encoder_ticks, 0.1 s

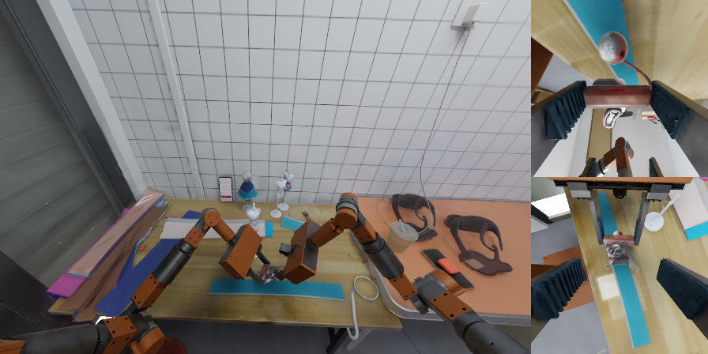R joints 146 -79 -127 -102 60 108 -8, 389 -67 174, 14 42 -89, 95 -32 0, 75. L joints -115 -99 125 -93 -47 100 -122, 410 1 93, -22 -62 -75, 94 -34 0, 62. Torso joints 141. Base. Camera 56 -1 739, 83 0 -56, 0 -100 2
3711,1144,598,891,2731,3275,1952,75,743,916,3469,987,1518,3183,655,62,141,0,0,2048

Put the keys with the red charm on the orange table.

3702,1141,584,905,2718,3252,1940,76,743,916,3469,987,1518,3183,654,48,141,0,0,2048
